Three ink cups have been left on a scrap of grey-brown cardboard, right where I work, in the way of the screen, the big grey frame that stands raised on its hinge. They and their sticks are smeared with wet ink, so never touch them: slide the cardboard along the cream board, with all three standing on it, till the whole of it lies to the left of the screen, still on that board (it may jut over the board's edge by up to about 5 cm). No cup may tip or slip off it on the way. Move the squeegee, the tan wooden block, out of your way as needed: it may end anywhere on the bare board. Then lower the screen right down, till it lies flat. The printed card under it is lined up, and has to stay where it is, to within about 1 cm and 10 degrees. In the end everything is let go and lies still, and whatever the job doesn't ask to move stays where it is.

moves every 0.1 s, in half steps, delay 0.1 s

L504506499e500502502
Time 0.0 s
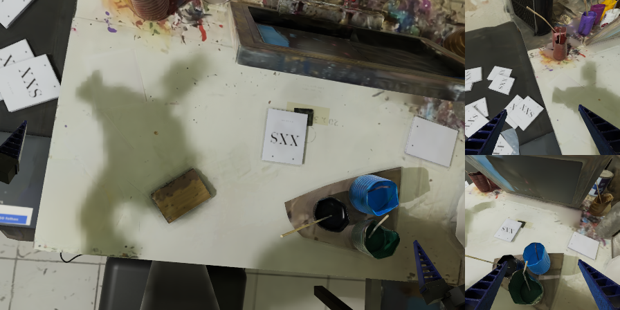C580 R614659224481557580597500523104e595603112 L437660274533558575591502459103e401634162

L518520498495502497500e504508509
L539540493488506495500e510518518
L559558490483508496500e515528529
L581572485481510496500e521532536
L602580478478516495500e526536541
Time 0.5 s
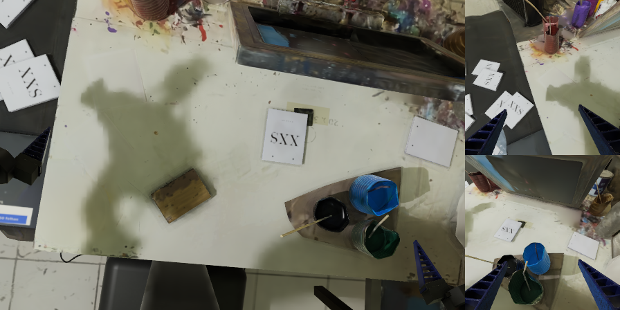C580 R614659224481557580597500523104e595603112 L448671272537564567589496454103e404638167

L615584467475520498500e530538548
L624584459474522502500e533538554
L632580448474526504500e538536557
L631574438477530507500e542534556
L626566431482532512500e542530556
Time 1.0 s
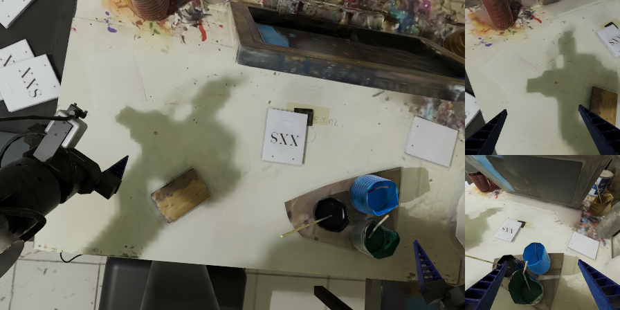C580 R614659224481557580597500523104e595603112 L479692261546578542578486439103e413647179

L615558428485532516500e542524556
L598550428490532519500e543520553
L581540434494532520500e541516550
L566534439497528521500e538512547
L550528449501524520500e534508541
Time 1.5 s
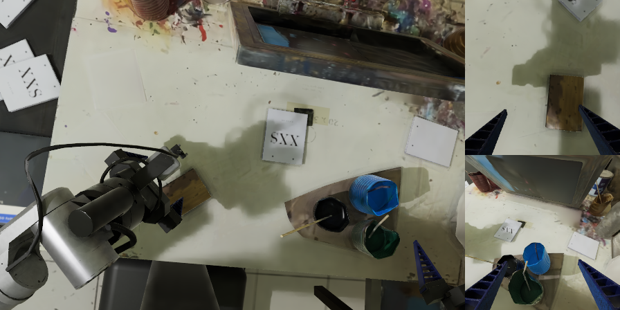C580 R614659224481557580597500523104e595603112 L501704244540588524562493422103e422652191

L537520458502522516500e526506531
L522514472503516512500e520502522
L511508485504508507500e511502512
L504504493e505500505
hold
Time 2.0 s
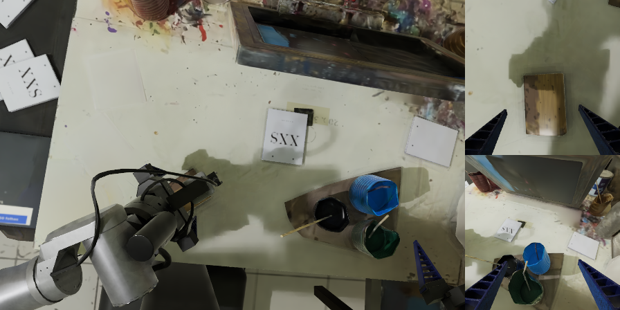C580 R614659224481557580597500523104e595603112 L507707237535591522553500415103e427653196

hold
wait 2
L500530500
L500552498498498500500
L496556493
L499532496
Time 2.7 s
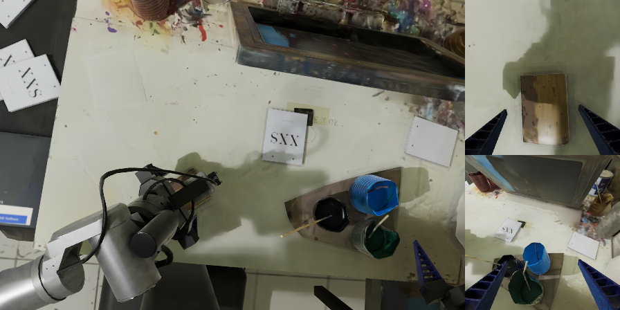C580 R614659224481557580597500523104e595603112 L507715238535591521553500415103e427653195

L499518496500500500494
L500510498500500500494
L500508498500500500460
L500502500500500500460
L500500498500500500471
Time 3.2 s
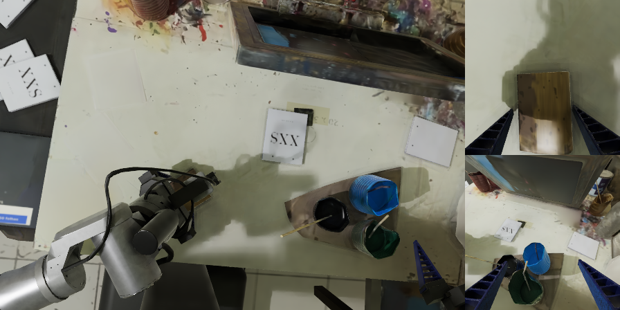C580 R614659224481557580597500523104e595603112 L507717238534591522554500416072e427653194

L500500498500500500486
L500500498500500500485
L500500498500500500486
L500470498
L500440498
L505452505
